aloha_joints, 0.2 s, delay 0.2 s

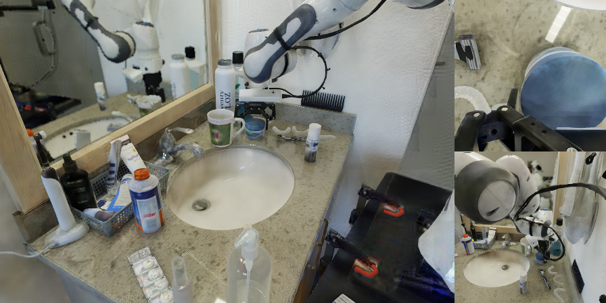R joints -38 51 20 -89 -23 136 44, 652 -246 17, 0 1 -100, 80 60 1, 88. Camera 97 570 502, 55 -66 -51, -77 -64 -1
[-0.665, 0.892, 0.356, -1.553, -0.407, 2.379, 0.764, 1.00]

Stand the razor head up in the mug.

[-0.691, 0.798, 0.376, -1.638, -0.392, 2.365, 0.765, 1.00]
